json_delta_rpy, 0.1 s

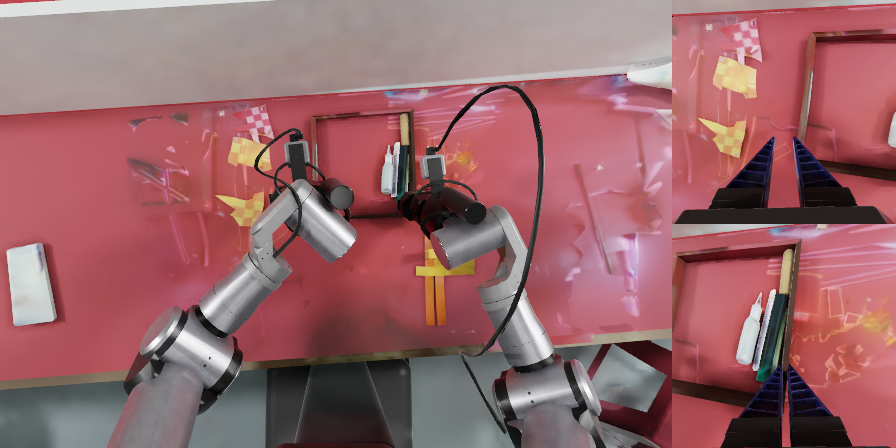R 461 -179 14, 46 18 -87, 15 -98 -12, 9. L 455 67 58, 36 14 -92, 14 -99 -9, 29. Camera 298 4 964, 10 -1 -100, 0 -100 1

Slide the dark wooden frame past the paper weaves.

{"right": {"position": {"x": -1.8, "y": 2.5, "z": -0.2}, "grip": 0.04}, "left": {"position": {"x": 0.3, "y": 0.2, "z": -0.4}, "grip": 0.27}}
